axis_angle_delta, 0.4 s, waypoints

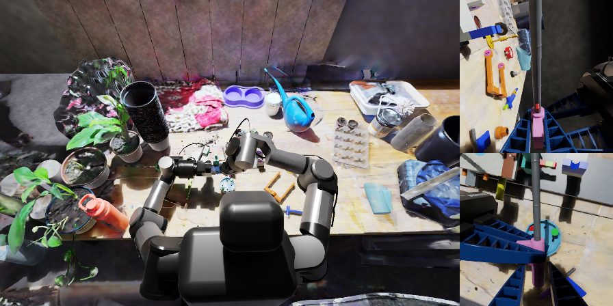R 386 6 153, 13 22 -97, 27 -95 -18, 25. L 409 15 152, 0 -100 -1, -20 -1 98, 13. Camera -89 27 1154, 51 -2 -86, -3 -100 1

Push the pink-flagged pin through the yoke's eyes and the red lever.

right position: -0.3 -0.8 3.0; rotation: -0.48 -0.54 -0.69 0.2; gripper: 2.6
left position: 0.0 0.0 -0.1; rotation: 0.68 -0.19 0.71 0.1; gripper: 0.0
